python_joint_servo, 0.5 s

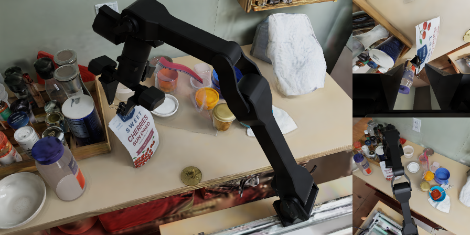R joints 43 127 133 -84 -22 91, 295 362 187, -11 39 -91, -73 -66 -19, 46. Camera -194 347 712, 62 -16 -77, -25 -97 0
arm.servo_j([0.747, 2.219, 2.314, -1.467, -0.377, 1.585])
arm.gripper.move(0.046)

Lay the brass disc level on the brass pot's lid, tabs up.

arm.servo_j([0.717, 2.105, 2.242, -1.404, -0.374, 1.511])
